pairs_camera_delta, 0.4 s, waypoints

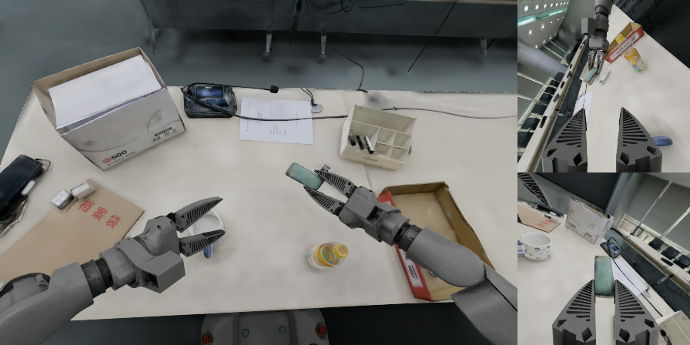R 156 26 637, -59 -42 69, 54 -84 -6, 45. L -100 109 551, 65 -25 72, 1 95 31, 80. Camera 760, 5 -42 -91

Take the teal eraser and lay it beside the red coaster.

R: position x=-83 y=-3 z=-24 rotation rx=+7.6 ry=-0.6 rz=-18.1 grip=-15 | L: grip=-1
